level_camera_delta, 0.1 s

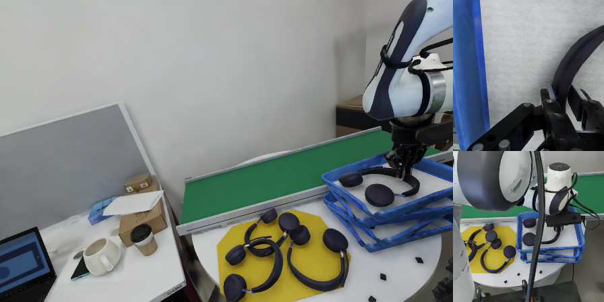R 459 447 534, -3 100 -6, -98 -4 -22, 21. Camera 599, -10 40 91, 97 24 0

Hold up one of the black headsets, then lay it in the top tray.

R500494499500500500510
